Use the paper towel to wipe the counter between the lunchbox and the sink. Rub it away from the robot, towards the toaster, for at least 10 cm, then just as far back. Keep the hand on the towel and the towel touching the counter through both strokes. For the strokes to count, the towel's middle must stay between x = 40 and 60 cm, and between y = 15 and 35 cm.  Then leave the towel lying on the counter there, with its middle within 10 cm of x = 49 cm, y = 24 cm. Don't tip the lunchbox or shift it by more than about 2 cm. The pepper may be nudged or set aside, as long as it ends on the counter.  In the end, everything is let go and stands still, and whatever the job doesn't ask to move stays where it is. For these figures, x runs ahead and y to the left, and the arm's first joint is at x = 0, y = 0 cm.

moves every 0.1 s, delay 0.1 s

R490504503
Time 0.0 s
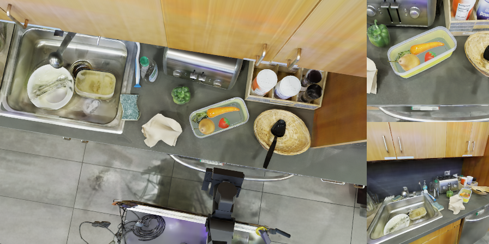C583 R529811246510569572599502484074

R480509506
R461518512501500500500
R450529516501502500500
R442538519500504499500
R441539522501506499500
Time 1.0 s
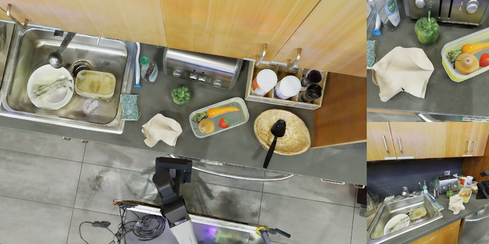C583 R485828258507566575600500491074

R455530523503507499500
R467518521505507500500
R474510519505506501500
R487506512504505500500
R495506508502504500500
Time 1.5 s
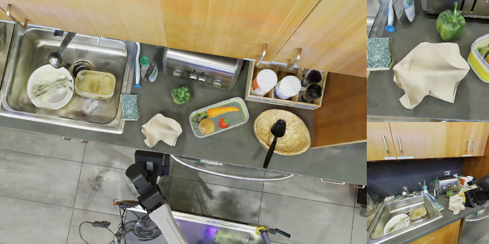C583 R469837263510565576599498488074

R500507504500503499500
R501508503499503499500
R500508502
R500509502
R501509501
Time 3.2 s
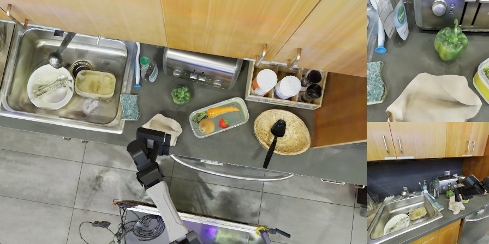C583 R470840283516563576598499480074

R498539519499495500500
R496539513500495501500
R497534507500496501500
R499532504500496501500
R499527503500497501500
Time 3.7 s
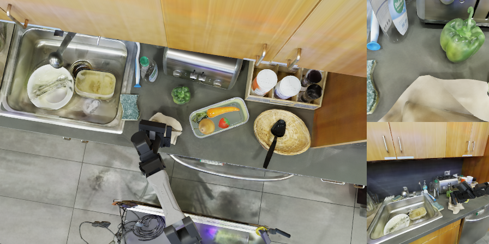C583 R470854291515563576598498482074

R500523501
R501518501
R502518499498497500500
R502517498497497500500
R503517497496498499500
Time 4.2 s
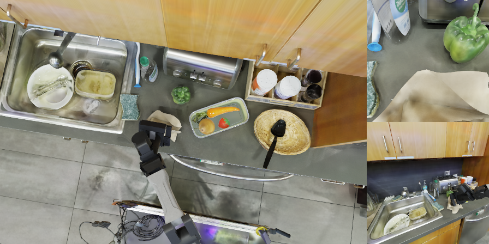C583 R470856293514561578599500483074

R503517496496498499500
R504516496496498499500
R503516496496498499500
R503514495496498499500
R503512495496499498500
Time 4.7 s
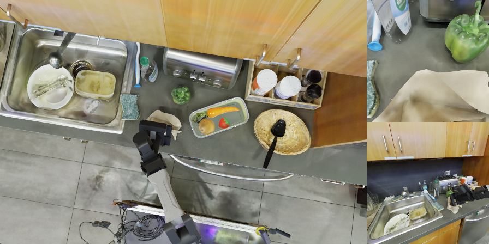C583 R470858293512561578599501484074

R503509495497499498500
R503506495497499498500
R503505496497500498500
R503503496
R502502497
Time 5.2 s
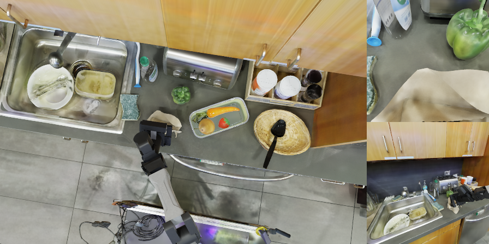C583 R470860293511562578599500485074

R502502497
R502502497
hold
hold
R500498501
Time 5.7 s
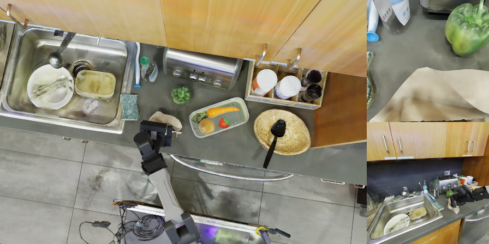C583 R470861292512564576599499485074

R500497501
R500497502
R500497502
R499497503
R499496503
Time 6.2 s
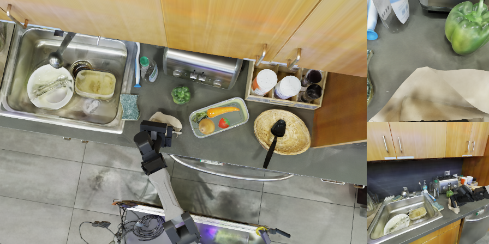C583 R470861291512564575599498485074

R499496503502500501460
R499496502502500501460
R499496503503500501460
R499495503503500501460
R499495503503500501460
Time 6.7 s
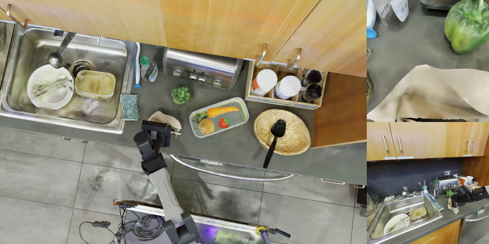C583 R471862291513565575599497485058

R499495503503500501460
R498493499
R497491495
R495491485
R493491476
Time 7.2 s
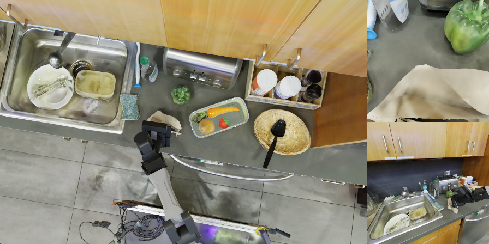C583 R471862291513564576599498485058

R493495469
R489499466
R489506471
R490512476
R493511482497498501490
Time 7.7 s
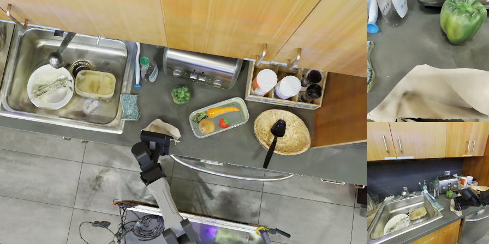C583 R470862283515561578598498483058

R494509485496498501490
R494505487496498501490
R494504487496498501490
R494504488496497500490
R494504488496497500490
R495504489496497500490
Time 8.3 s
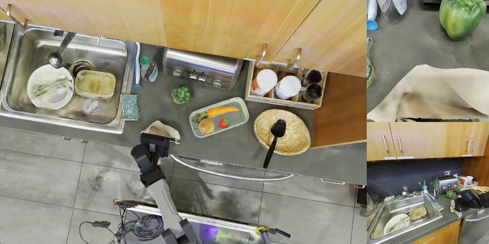C583 R469863282515560578598499482058

R496504490496498500490
R498504492496498500490
R500503495
R500503496
R501503498
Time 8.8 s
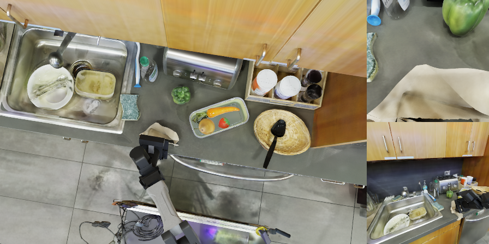C583 R468863280514562577599499483058

R501502499
R501502499
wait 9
R502501504
R503500509
R506502518
R507504527
R509505538
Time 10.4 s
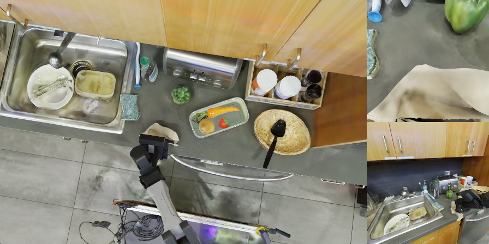C583 R468863280512564576599499486058

R511506544503502500490
R512507545503502499490
R513507545503503499490
R513507544503503498490
R513507544503503498490
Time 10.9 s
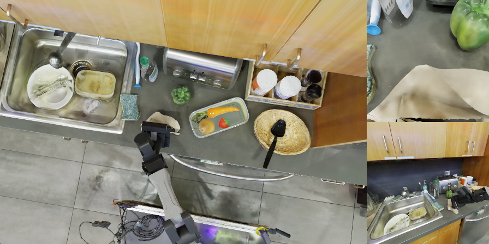C583 R469864292509565575599500488057

R512508541502503498490
R512509540502503498490
R512508537502503498490
R511508535502503498490
R510506531502503498490
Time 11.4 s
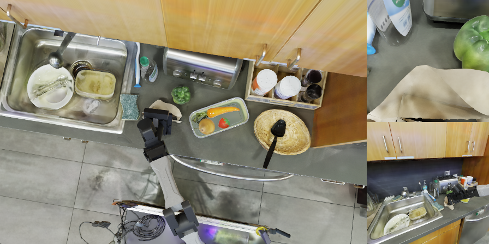C583 R471864304509565575599500488057

R509504528502504499490
R507502516502504499490
R505500507503504499490
R503499497503504499490
R501497490503504499490
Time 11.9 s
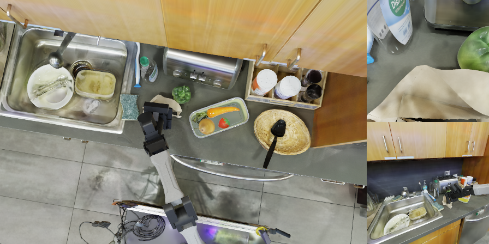C583 R471864309509566575599500488057

R501497481503504498490
R498496476503504498490
R496497474503504499490
R494496474503503499490
R494496474503503499490
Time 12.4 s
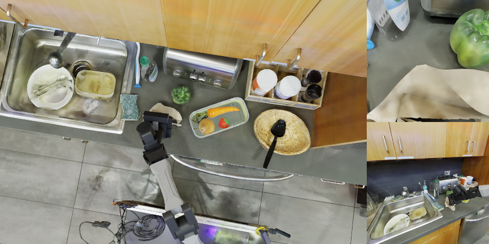C583 R471864299511566575599499487057

R495496474504503499490
R495496473504503500490
R495496474504503500490
R495496476504503500490
R495496479504503500490
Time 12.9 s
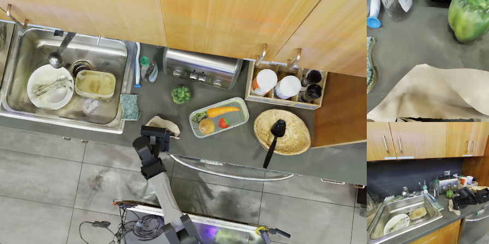C583 R469863285511566575599498487057

R496497484504503500490
R498498489504503500490
R499498496504503500490
R500498501504503500490
R500497503503503500490
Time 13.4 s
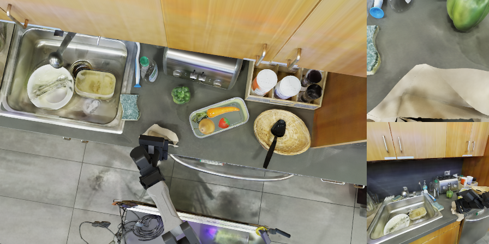C583 R468863278511565575599498487057

R500497503503503500490
R500497503503503500490
R500497503503503500490
R500497504503502500490
R500498504
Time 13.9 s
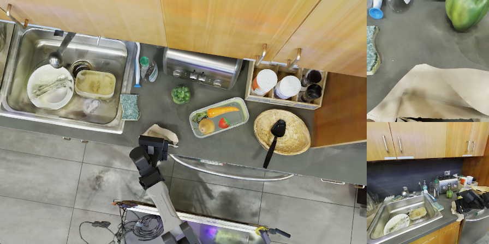C583 R468863278512565575599498486057

R500498504
R500498504
R500498504
R500498504
R500498504
R501498509502501501518
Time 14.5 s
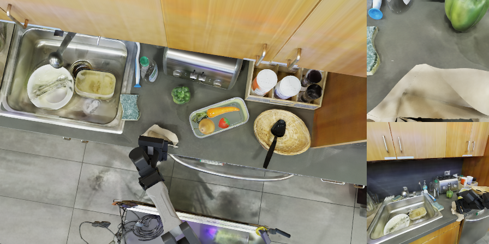C583 R468863278513564576599497485057

R502498513501501501518
R502498523501500501517
R502496533
R503493537
R504490535
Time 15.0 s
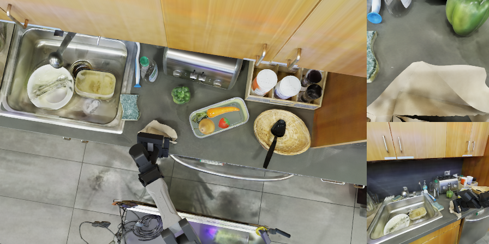C583 R468864282514564576599498484074

R503479526
R500467521
R498449514
R497434510503498502500
R496428497503499502500
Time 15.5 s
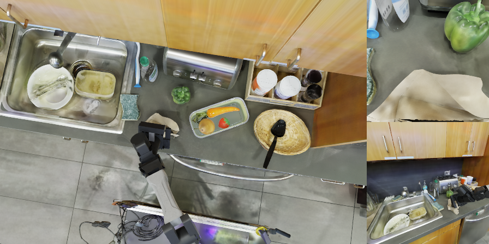C583 R469857290514565575599497484074

R496427484
R495433465
R492434453504500503500
R491445455506500503500
R493460460505501503500
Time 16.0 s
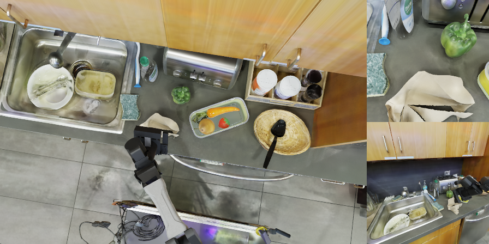C583 R467840280513566574599495486074

R499476478504502502500
R502484492503503502500
R505484500504504503500
R503481503505503503500
R502480504505503504500
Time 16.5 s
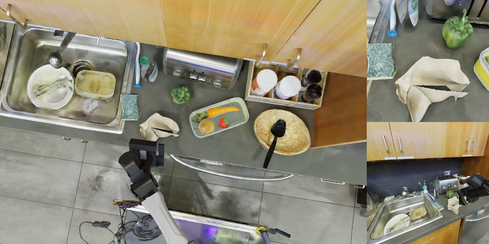C583 R465837271513566574599494487074

R502480504505502504500
R502481504505502503500
R501481504505501503500
R501483504505501503500
R499488504504500502500
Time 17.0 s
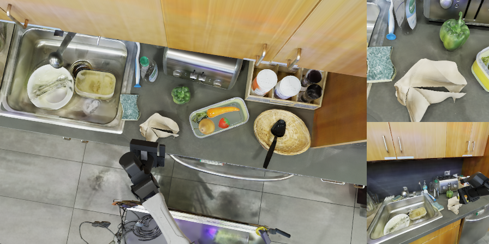C583 R466834271514565575599496486074

R498493504
R497497504
R497499503
R498500503
R498500502
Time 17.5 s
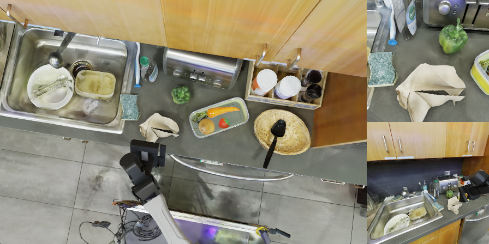C583 R466832272513563576599498485074

R499501501
hold
R499502500
R500502500
R500502500
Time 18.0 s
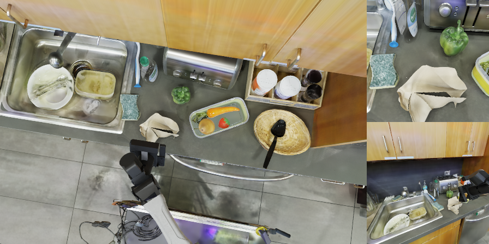C583 R466831273513563577599499485074

R500502500
R500502500
R500502500
R500502500
R500502500
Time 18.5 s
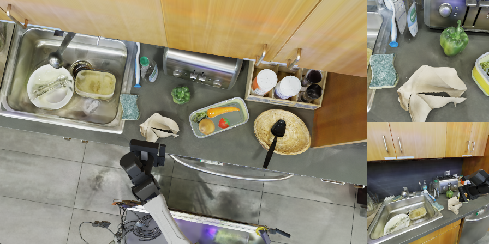C583 R466831273513563577599498485074

hold
hold
hold
hold
hold
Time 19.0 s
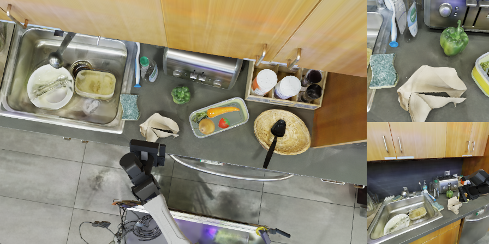C583 R466831273513563577599498485074

done
